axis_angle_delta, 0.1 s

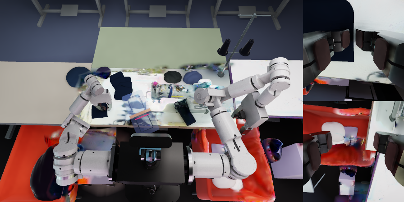R 258 -518 331, -3 -1 -100, 100 2 -3, 101. L 500 392 8, 0 0 -100, 15 -99 0, 24. Camera -129 -10 1393, 46 2 -89, 2 -100 -1

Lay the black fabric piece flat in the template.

right position: 0.0 0.0 0.0; rotation: -0.02 0.41 0.91 0.1
left position: -0.1 0.3 0.3; rotation: 0.46 0.02 0.89 1.2; gripper: 2.5
